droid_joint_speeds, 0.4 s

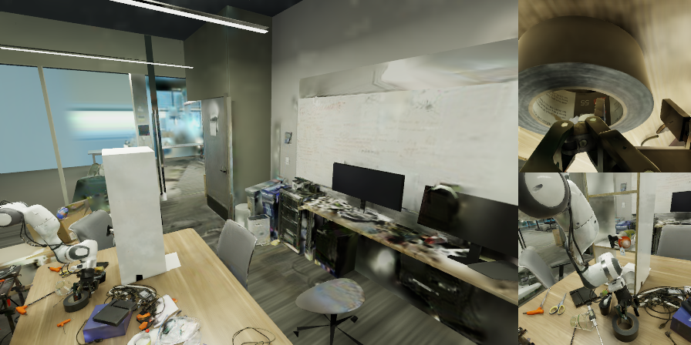R joints -2 56 -5 -97 -45 135 143, 576 -162 44, -19 -53 -83, 94 -34 1, 54. Camera 850 -1805 1152, 50 83 -24, 86 -51 0

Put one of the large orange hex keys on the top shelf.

[-0.03, -0.42, 0.15, -0.45, -0.10, -0.01, -0.60, 0.48]
